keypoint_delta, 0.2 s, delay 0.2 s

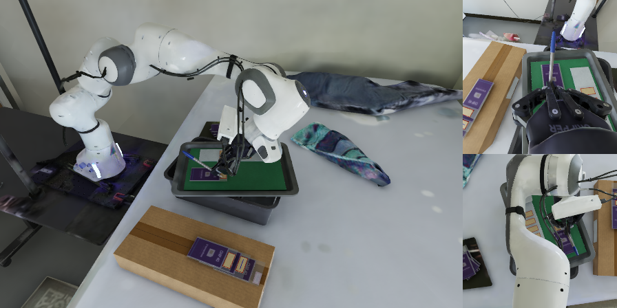R -45 557 597, -64 77 5, 9 0 100, 7. Camera 714, 0 64 77, 100 0 0

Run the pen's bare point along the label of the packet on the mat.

R500501522500499508499499494
